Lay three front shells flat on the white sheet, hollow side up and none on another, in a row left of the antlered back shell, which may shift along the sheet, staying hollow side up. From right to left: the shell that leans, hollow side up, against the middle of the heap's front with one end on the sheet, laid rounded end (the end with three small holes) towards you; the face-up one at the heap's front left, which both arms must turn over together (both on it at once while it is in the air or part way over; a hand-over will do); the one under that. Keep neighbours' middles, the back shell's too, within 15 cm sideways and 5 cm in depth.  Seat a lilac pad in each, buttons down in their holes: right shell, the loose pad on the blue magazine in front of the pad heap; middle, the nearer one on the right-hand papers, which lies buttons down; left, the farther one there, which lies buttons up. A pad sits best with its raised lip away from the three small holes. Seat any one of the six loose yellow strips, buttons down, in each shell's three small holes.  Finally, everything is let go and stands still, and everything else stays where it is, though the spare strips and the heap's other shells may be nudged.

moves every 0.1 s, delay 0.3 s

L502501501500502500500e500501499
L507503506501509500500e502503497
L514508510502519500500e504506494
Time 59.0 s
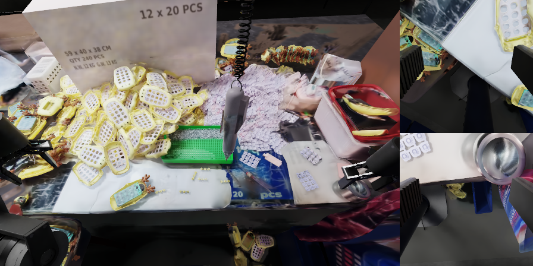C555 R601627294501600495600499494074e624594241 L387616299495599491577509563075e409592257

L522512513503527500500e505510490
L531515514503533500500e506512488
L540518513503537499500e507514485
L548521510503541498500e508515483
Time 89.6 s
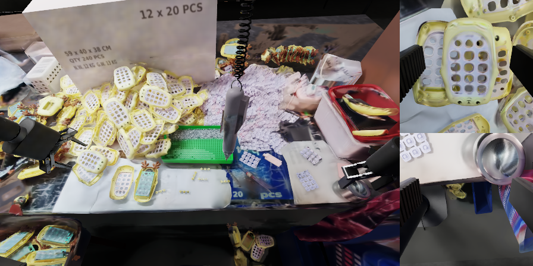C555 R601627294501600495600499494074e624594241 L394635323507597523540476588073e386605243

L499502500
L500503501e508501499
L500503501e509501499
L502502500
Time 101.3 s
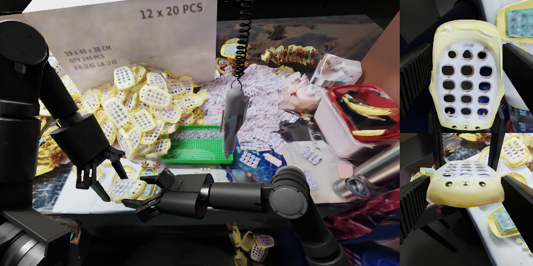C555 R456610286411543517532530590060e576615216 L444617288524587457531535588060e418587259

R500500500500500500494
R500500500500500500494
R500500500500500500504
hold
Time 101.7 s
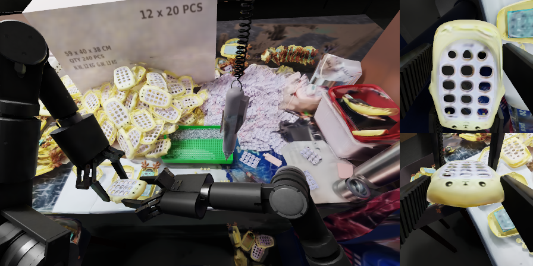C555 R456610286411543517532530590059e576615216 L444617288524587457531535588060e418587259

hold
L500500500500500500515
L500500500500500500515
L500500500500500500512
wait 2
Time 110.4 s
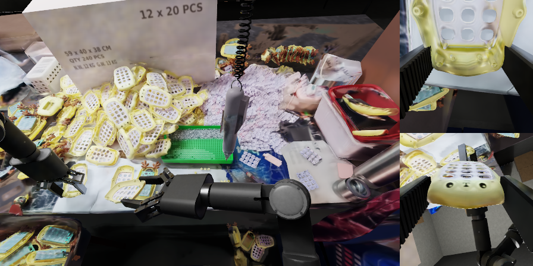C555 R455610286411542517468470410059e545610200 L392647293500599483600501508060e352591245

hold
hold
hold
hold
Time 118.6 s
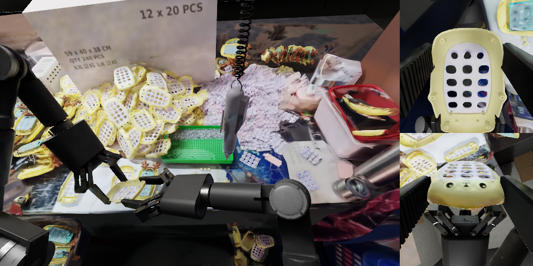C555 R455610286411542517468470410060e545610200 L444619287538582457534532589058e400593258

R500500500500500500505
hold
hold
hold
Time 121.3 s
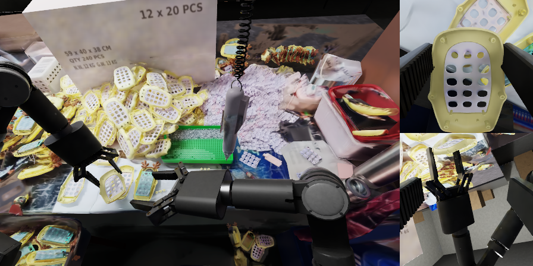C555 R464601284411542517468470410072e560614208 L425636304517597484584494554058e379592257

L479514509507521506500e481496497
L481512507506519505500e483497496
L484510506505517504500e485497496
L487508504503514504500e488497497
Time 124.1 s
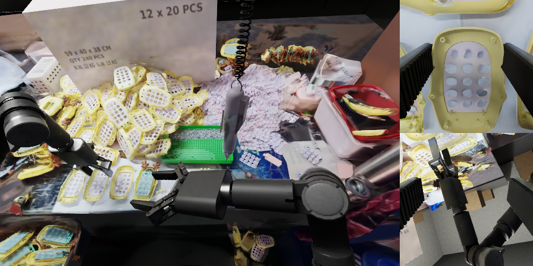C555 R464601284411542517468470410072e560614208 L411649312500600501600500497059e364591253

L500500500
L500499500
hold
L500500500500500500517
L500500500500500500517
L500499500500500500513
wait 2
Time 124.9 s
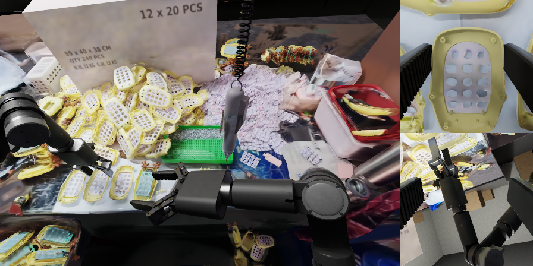C555 R464601284411542517468470410072e560614208 L411649312500600501600500497071e364591253

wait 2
L501493500
L500486500
L515473501
L530463501
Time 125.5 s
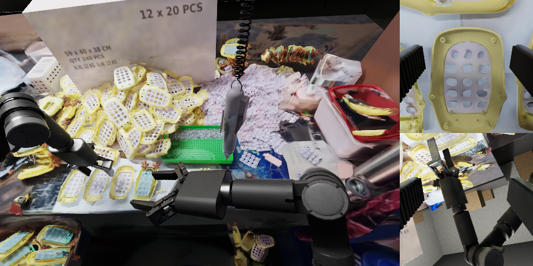C555 R464601284411542517468470410072e560614208 L410647311499600500600501497073e365590254

L523476503
L509493503
hold
hold
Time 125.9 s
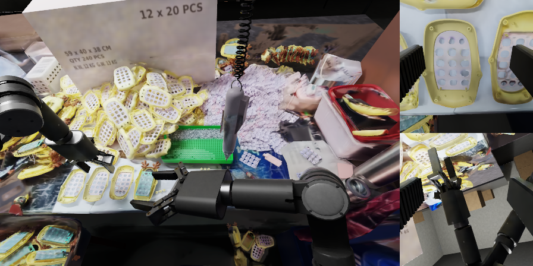C555 R464601284411542517468470410072e560614208 L418636312500600501600500497073e369588258

hold
R500500501500500500483
R501501501500500500483
R501501500500500500488e514502507
Re513502507
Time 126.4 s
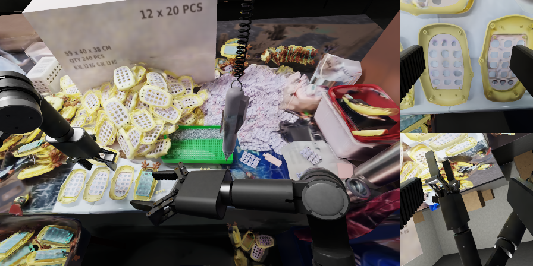C555 R464601284411542517468470410069e560615208 L418637312500600501600500497073e370588259

R501502501
hold
hold
hold
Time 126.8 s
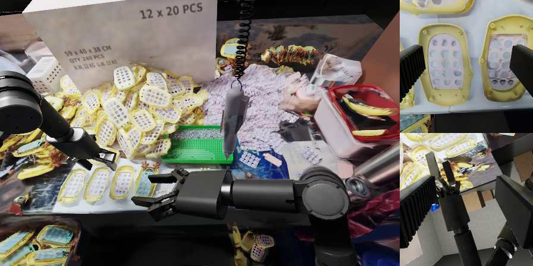C555 R464602284411542517468470410054e563615209 L418637312500600501600500497073e370588259

hold
hold
hold
hold
R503505500500500497500e501500502
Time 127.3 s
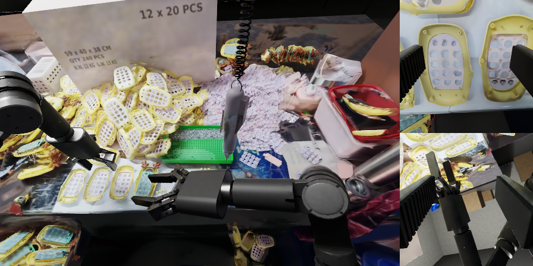C555 R464602284411543517468470410054e564615211 L418637312500600501600500497073e370588259

R512519500500498491500e504498510
R524534501500496483500e507496519
R539545505500496476500e510493528
R556547510499496472500e513490534
R571543513497497469500e514487538
R581533515496500468500e515484539
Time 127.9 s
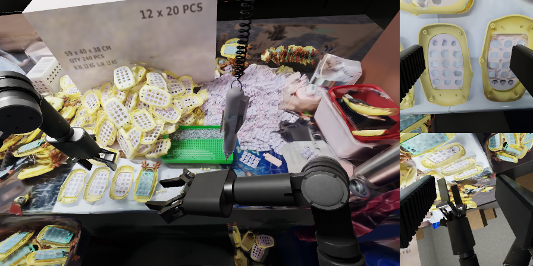C555 R478619284427568511465478409054e567612219 L418637312500600501600500497073e370588259

R585520515495503469500e515482538
R582508512495505472500e514482534
R571499509495505477500e512483528
R553494506496505483500e509486522
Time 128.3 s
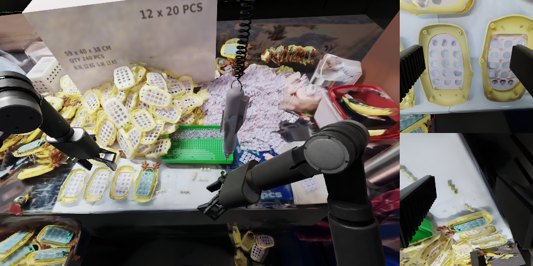C555 R509632287462592504457487410054e572607231 L418637312500600501600500497073e370588259

R531494504498503491500e506491513
R511497502499501497500e503497505
R502499501
hold
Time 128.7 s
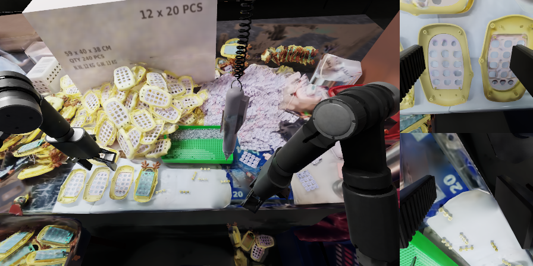C555 R532632289487599499449493414054e576602240 L418637312500600501600500497073e370588259

hold
hold
R500500504e499499501
R500502516500502499500e495495505
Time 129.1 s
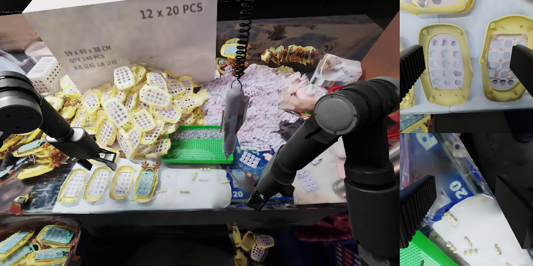C555 R532631289487599499449493414054e576601242 L418637312500600501600500497073e370588259

R500503530500504498500e489489510
R500504541500505497500e484484515
R501506546500505496500e481479518
R503507545499503495500e478475519
R504509541498501494500e477472519
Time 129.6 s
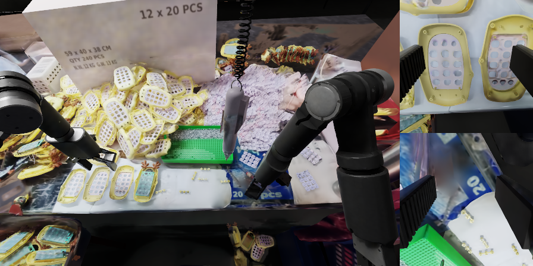C555 R534634301491600500444495417054e573596246 L418637312500600501600500497073e370588259

R503509535497500493500e476470518
R502508528497498493500e477470516
R500507520497495493500e480473513
R500506513497495494500e483476510
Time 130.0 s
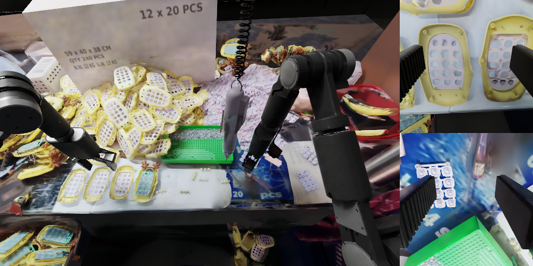C555 R538639321503600497442499419054e563585254 L418637312500600501600500497073e370588259

R499504507498495496500e487482507
R498502504499497497500e493490504
R498501501e497495502
hold
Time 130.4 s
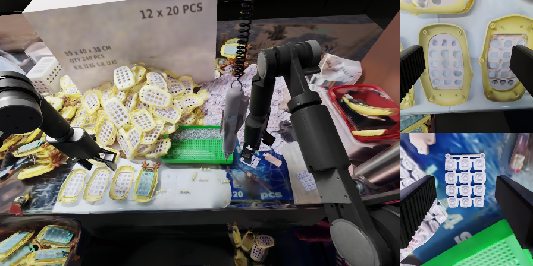C555 R539641326511599494447501415054e558577258 L418637312500600501600500497073e370588259

hold
hold
hold
R499501500501500502500e502505498
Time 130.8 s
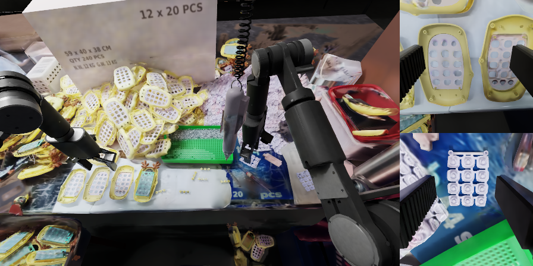C555 R538641327512599494448501415054e557577257 L418637312500600501600500497073e370588259

R498504501502500507500e506516493
R499507500504501511500e511528486
R501508498507502513500e515537479
R505507496508502512500e516539475
R509505494507501510500e514533477
R508503494505501506500e509522483
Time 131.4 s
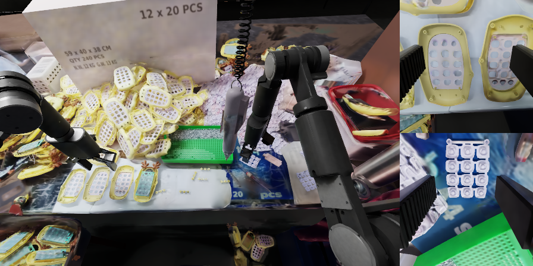C555 R537642327498600501447500415054e559583254 L418637312500600501600500497073e370588259

R504503496e504509492
hold
hold
hold
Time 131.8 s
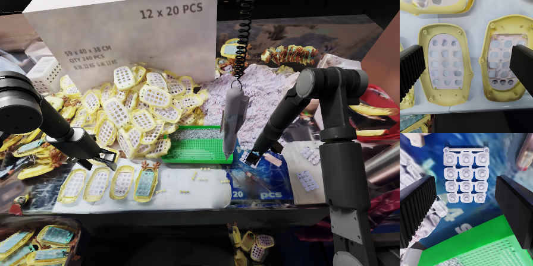C555 R539644325489599508446501416054e563593247 L418637312500600501600500497073e370588259

hold
hold
hold
R499505501e500501499
R497515501e499503497
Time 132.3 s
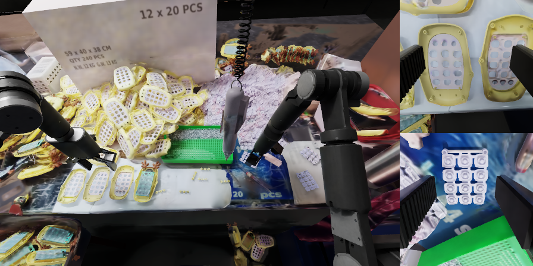C555 R539644325489599509446501416054e563594246 L418637312500600501600500497073e370588259

R496517500e499503496
R498510499e500502498
R500502500
R500500500
hold
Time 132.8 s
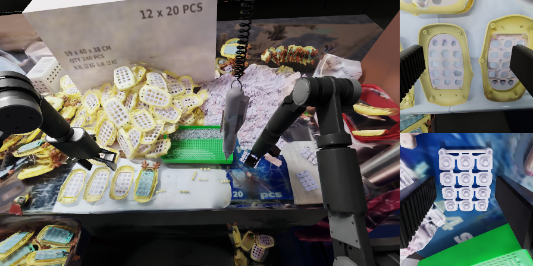C555 R539649326489599509446501416054e563595245 L418637312500600501600500497073e370588259

hold
R500500500500499500494
R500500500500499500494
R500500500500500500488
R500500500500500500488
R500500500500500500488
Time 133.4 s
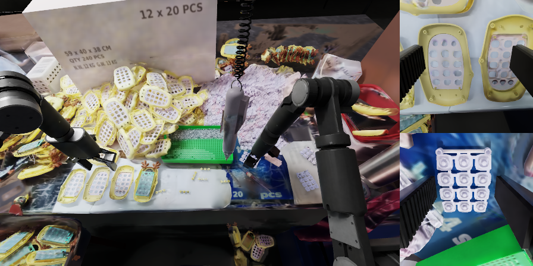C555 R538649326488599509446501416049e563595245 L418637312500600501600500497073e370588259

R500500500500500500488
R500500500500500500494
R500500500500500500494
R500490501500500500494
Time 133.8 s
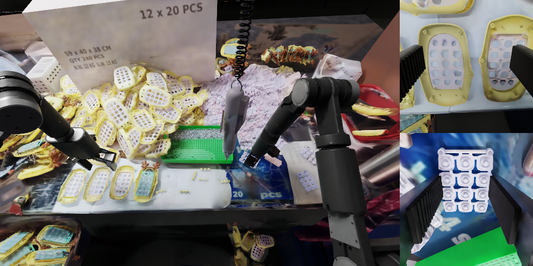C555 R538649326488599508446501416042e563595245 L418637312500600501600500497073e370588259

R500480501500500500504
R496470483
R492464465e508509493
R491464460e511509493
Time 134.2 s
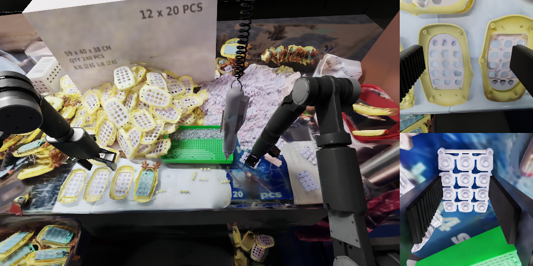C555 R538643324489599508446500416042e564595245 L418637312500600501600500497073e370588259

R496465461
R493465460
R491464460
R494479478e506499503
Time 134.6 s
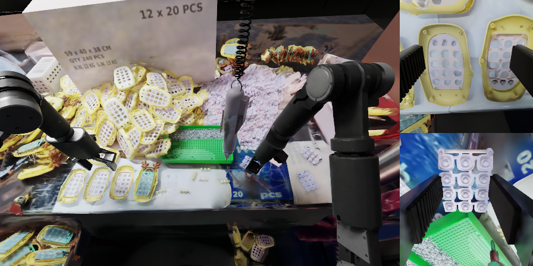C555 R535628307489599508446500416042e565596244 L418637312500600501600500497073e370588259

R497495497e510499505
R503501502
hold
hold
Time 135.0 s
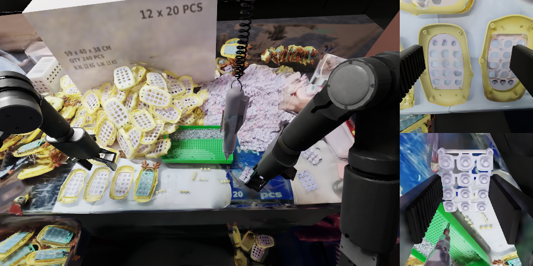C555 R532621298488599508446500416042e564597243 L418637312500600501600500497073e370588259

hold
R482510494500492500500e493502494
R442531478499475499500e477506480
R413544461499464499500e466508470
R426534462499471500500e472505474
R467515479499488500500e487502488
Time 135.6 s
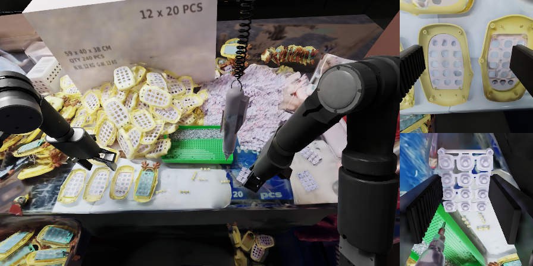C555 R517629294488599506468502405042e561598240 L418637312500600501600500497073e370588259

R493503494
hold
hold
hold
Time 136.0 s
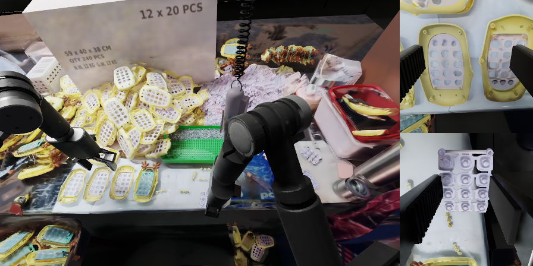C555 R503635287487599503486501401042e554599234 L418637312500600501600500497073e370588259

R495512506e502501500
R487535516e505502501
R488540515e506502501
R497520505e503501501
R501504500
hold
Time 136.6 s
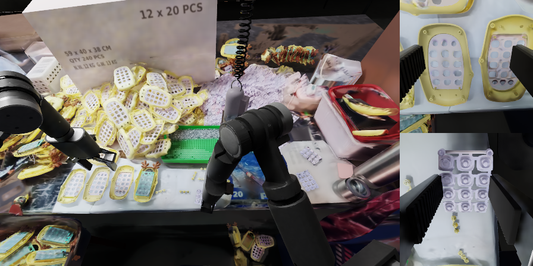C555 R499647292487599503486501401042e555599234 L418637312500600501600500497073e370588259

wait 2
R500501500
R500502500
R500503500e512499508
R500503500e515499510
R504503503
R500500500
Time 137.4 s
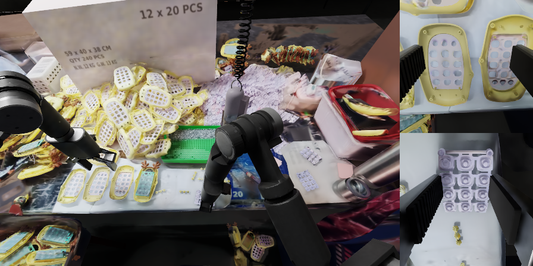C555 R498648291486599502486500401042e556600235 L418637312500600501600500497073e370588259

R500500500
R501500501
R500499500
hold
